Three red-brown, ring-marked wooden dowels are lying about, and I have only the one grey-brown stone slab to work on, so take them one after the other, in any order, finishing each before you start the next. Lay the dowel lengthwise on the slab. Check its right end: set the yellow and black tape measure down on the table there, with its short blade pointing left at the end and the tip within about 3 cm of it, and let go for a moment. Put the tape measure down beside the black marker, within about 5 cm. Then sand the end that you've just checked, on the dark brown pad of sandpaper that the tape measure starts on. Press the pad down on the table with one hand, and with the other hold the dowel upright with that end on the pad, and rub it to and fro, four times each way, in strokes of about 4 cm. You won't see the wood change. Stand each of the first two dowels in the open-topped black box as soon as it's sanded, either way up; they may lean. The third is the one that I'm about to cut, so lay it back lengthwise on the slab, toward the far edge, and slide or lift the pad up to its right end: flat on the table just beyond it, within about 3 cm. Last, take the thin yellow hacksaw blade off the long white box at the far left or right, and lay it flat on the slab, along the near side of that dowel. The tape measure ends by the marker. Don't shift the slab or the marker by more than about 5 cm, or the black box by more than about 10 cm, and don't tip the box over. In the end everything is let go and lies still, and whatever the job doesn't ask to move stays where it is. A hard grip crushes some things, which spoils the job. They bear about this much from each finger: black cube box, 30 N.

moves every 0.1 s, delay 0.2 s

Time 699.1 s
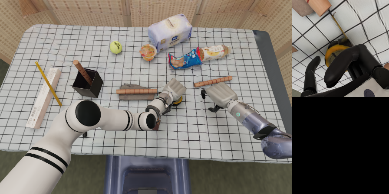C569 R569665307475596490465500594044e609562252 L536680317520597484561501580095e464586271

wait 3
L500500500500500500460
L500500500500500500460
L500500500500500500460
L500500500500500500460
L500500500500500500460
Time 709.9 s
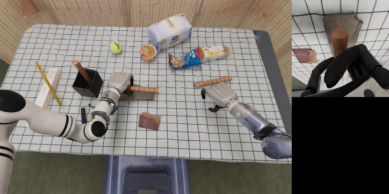C569 R569665307475596490465500594045e609562252 L484665325549587503509491599021e426579273

L505487489512513508490
L505487489512513508490
L505487489511513508490
L506487489511513508490
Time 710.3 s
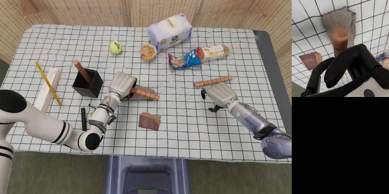C569 R569665307475596490465500594045e609562252 L486660320538592510530478593021e426578273

L505487489511513508490
L505488489511513508490
L505488489512513508490
L506489488511514508490
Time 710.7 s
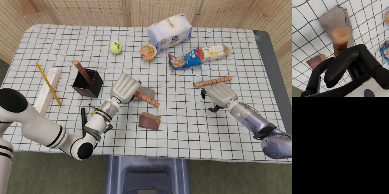C569 R569665307475596490465500594045e609562252 L488655315529594518550469581021e426577273

L507491487511513508490
L506492488512513508490
L507495486511512508490
L506496488512511510490
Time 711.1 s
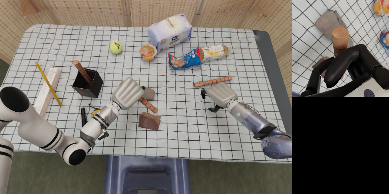C569 R569665307475596490465500594045e609562252 L490650310521593531570464561021e428576274

R487501495499498502464 L507497487512511509490
R474503491498497504464 L507498487512511508490
R465504489497496506487 L506499489511509507490
R465503490497496507500 L505499491509507506490
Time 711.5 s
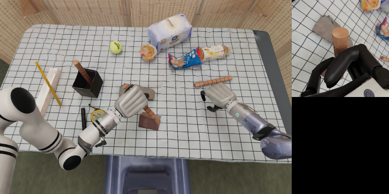C569 R564666305473596488462501593011e609563253 L492649305513588545584466542021e430577275

R464503489497496506500 L505500491508507506490
R476502492498497504500 L504500494505505504490
R476502493498498505500 L504500494505504503490
R470503492498497505500 L504500493507506505490
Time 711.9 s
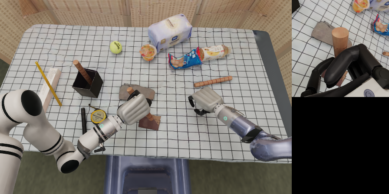C569 R553667301467593483458501591011e607566255 L493649303510584553590469532021e432579275

R463503489497496506500 L505501490507507505490
R475502492498497504500 L504500494505505504490
R476502492498497504500 L504500493505505504490
R470503491498497505500 L504500492507506505490
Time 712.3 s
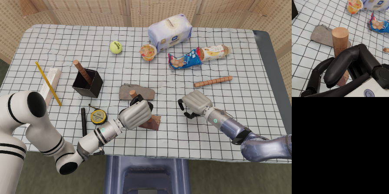C569 R540668297461589479454501589011e604571257 L495649300509579561594473522021e434580275

R464503489497496506500 L505501490507507505490
R476502493498497504500 L504501494505505503490
R476503493498497504500 L504500494505505504490
R470504491497497505500 L504500492507506505490
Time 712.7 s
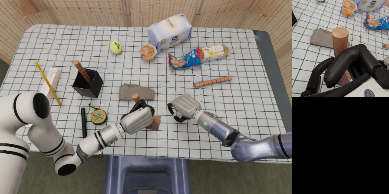C569 R530669293456586474450501587011e601575259 L496649297508574567597478513021e435581275

R464504488497496507500 L505501490508507505490
R477503493498497505500 L504501493505504504490
R483514495499498502500 L504500492506505505490
R485524497499498502500 L504501491508507506490
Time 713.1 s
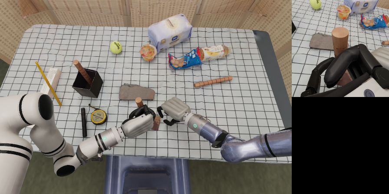C569 R518671289451581468446501584011e597581260 L497649295508567574599485503021e437582275

R485523494499498503500 L505502490507507505490
R493520495 L504502492508507506490
R497518497 L504502493507507506490
R500515499 L503502494505506504490
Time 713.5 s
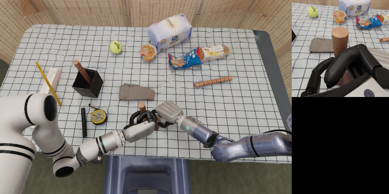C569 R513679288449580467445500583011e594588260 L498649292509560580600493494021e439582275

R500509498 L503505495503503502490
R500505498 L502509496
R500503499 L501510497
R500503499 L501508498
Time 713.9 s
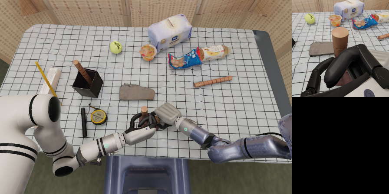C569 R513684288449580467445499583011e592592258 L499651290511555583599499487021e441583275

R500502499 L501505499
R500503499 L500505499
R500505499 L500506500
R500504499 L500506499
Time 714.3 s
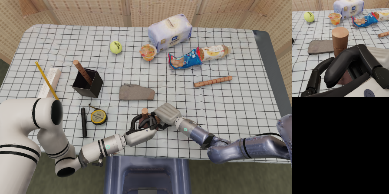C569 R513685288449580467445499583011e591593258 L499654290511555583599499487021e441585274

R500503498 L500505499
R501503498 L500504499
R501503498 L500503499
R501502498 L500502499
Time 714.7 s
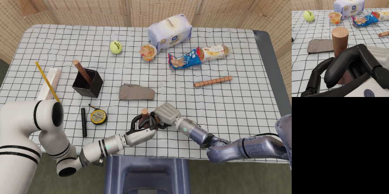C569 R513685288449580468445499583011e591593258 L499655290511554583599499487021e441587273

R501502498 L500502498
R501502498 L500503498
R501502498 L500502499
R501502498 L500502499
R501502498 L500502499
R501502498 L500502499
R501502498 L500502499
R501502498 L500501499
R501502498 L500501499
R501502498 L500502499
R501502498 L496500502
R501502498 L491498506
R501502498 L488498509
R501502498 L487499511
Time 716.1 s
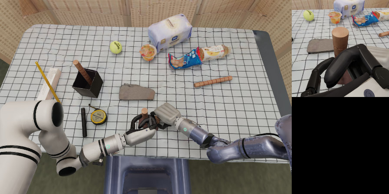C569 R513685288449580468445499583011e591593258 L498655290512556582599498487021e440586273

R501502498 L496499505
R501502498 L505499498
R501502498 L513499491
R501502498 L519499486
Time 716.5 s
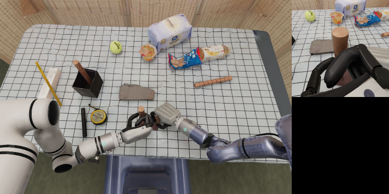C569 R513685288449580468445499583011e591593258 L497655292511555583599500487021e440586273

R501502498 L519500485
R501502498 L516500487
R501502498 L504500496
R501502498 L494499503
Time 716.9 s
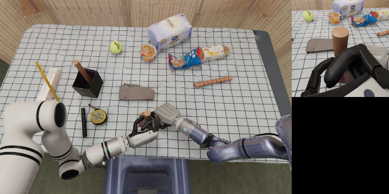C569 R513685288449580468445499583011e591593258 L503655287510554583599500488021e442587273

R501502498 L485499512
R501502498 L480499517
R501502498 L481499518503499501490
R501502498 L483499516
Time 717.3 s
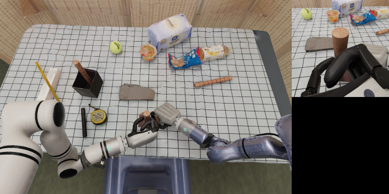C569 R513685288449580468445499583011e591593258 L500655288513556582599498486021e441587273

R501502498 L494499506
R501502498 L504499498
R501502498 L514499490
R501502498 L520499485
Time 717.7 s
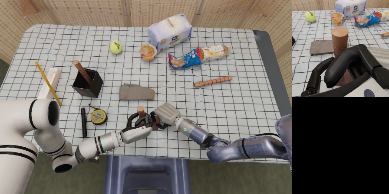C569 R513685288449580468445499583011e591593258 L496655292511554583599500487021e439586273

R501502498 L519500485
R501502498 L515500488e502504498
R501502498 L504500496e495499500
R501502498 L494499504
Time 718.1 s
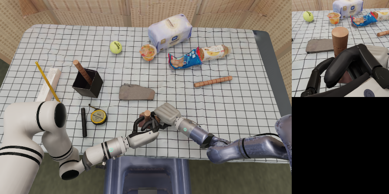C569 R513685288449580468445499583011e591593258 L502655288511554584599500488021e442588273

R501502498 L485498512
R501502498 L480499517
R501502498 L481499518
R501502498 L483499516
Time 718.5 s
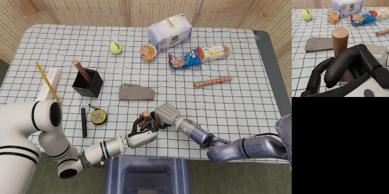C569 R513685288449580468445499583011e591593258 L499655289513556582599498486021e439587273

R501502498 L494499506
R501502498 L504499498
R501502498 L514499491
R501502498 L520499485
